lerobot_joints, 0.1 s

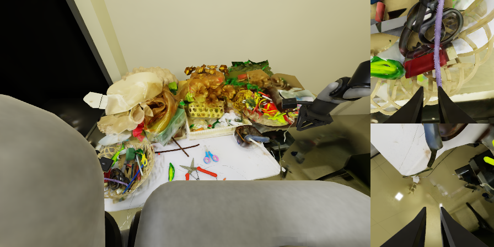R joints -107 66 -116 -87 36 24 -57, 390 -408 214, -1 1 -100, 89 -46 -1, 16. L joints -73 97 -102 -105 -11 -6 -43, 255 429 91, 1 0 -100, -99 12 -1, 16. Torso joints 539. Base. Camera 63 61 574, 69 0 -72, 0 -100 0
{"right_j1.pos": -107.0, "right_j2.pos": 66.2, "right_j3.pos": -115.5, "right_j4.pos": -86.6, "right_j5.pos": 35.7, "right_j6.pos": 24.4, "right_j7.pos": -57.4, "right_grip.pos": 18, "left_j1.pos": -73.2, "left_j2.pos": 97.1, "left_j3.pos": -102.1, "left_j4.pos": -105.3, "left_j5.pos": -11.2, "left_j6.pos": -6.2, "left_j7.pos": -43.0, "left_grip.pos": 18, "t1.pos": 539.0, "forward.pos": 0.0, "left.pos": 0.0, "turn_left.pos": 0.0}

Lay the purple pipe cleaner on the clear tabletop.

{"right_j1.pos": -107.0, "right_j2.pos": 66.2, "right_j3.pos": -115.5, "right_j4.pos": -86.6, "right_j5.pos": 35.7, "right_j6.pos": 24.4, "right_j7.pos": -57.4, "right_grip.pos": 19, "left_j1.pos": -70.7, "left_j2.pos": 95.6, "left_j3.pos": -103.0, "left_j4.pos": -103.8, "left_j5.pos": -11.2, "left_j6.pos": -5.4, "left_j7.pos": -39.8, "left_grip.pos": 20, "t1.pos": 539.0, "forward.pos": 0.0, "left.pos": 0.0, "turn_left.pos": 0.0}
